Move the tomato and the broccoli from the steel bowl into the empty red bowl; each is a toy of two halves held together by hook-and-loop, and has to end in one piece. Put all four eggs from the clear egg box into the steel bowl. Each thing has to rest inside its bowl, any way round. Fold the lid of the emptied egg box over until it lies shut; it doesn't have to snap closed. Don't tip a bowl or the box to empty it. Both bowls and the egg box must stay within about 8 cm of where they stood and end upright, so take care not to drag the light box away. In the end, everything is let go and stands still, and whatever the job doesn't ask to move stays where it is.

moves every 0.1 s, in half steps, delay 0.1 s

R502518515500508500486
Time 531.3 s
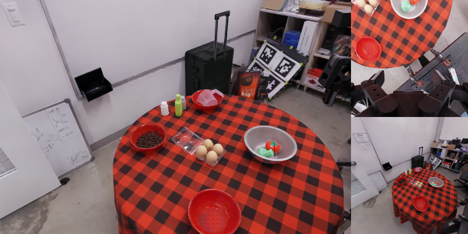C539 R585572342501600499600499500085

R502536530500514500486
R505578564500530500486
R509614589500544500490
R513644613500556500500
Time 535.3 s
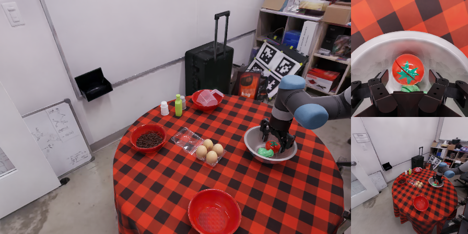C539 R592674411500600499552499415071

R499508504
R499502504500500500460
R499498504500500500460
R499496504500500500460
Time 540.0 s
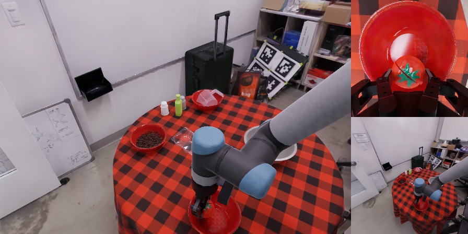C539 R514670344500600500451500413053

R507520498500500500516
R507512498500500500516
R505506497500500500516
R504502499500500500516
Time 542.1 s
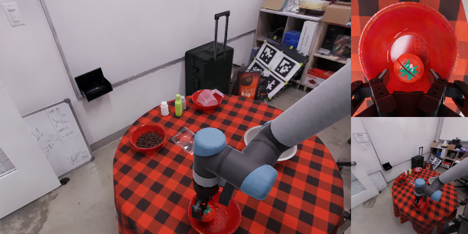C539 R515666344500600500451500413068

R598392583
R629428612
R651460630
R663482640
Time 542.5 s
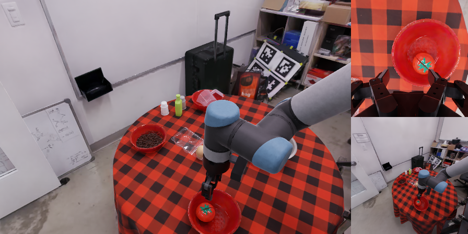C539 R526653355500600501451500413068

R670494644
R673500647
R675502647
R675504649
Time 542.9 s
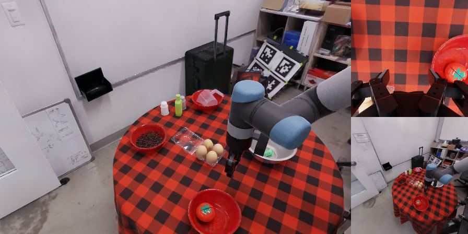C539 R546652373500600500451500413068

R675504649
R672510646
R666514643
R641520621
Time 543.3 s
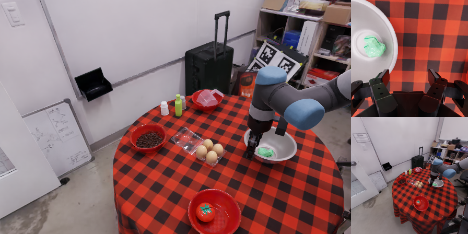C539 R566652391500600501451500413068

R618524599
R580520565
R550516538
R528512520
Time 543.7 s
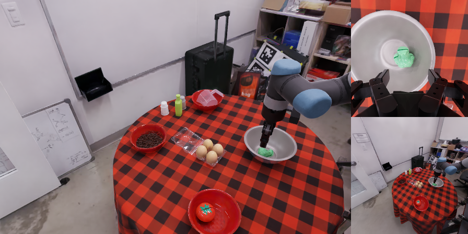C539 R579654402500600501451500413068

R514510508
R508508502
R504506501
R501504498
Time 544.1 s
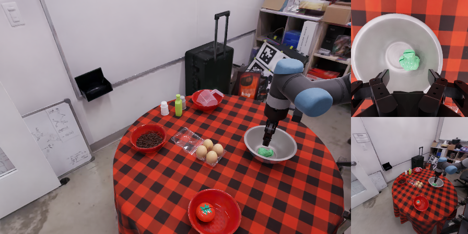C539 R581655404500600500451500413068

R498502499
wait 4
R498516499498500501500
R498534499495500503500
R500562500490500506500
